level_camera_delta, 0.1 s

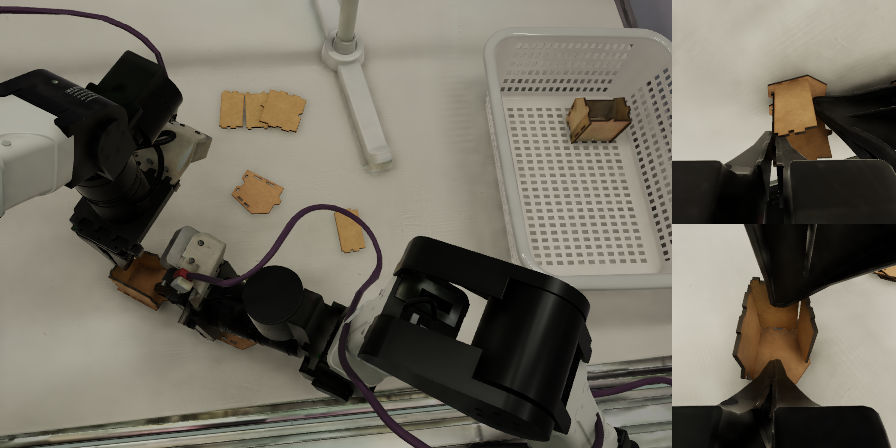R -144 699 188, -92 21 34, 35 0 94, 0. L -181 660 217, 2 100 2, 90 -1 -44, 2. Camera 719, 8 93 37, 100 -9 0

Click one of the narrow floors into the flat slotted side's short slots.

R505510498498501496500 L500494503503499499498
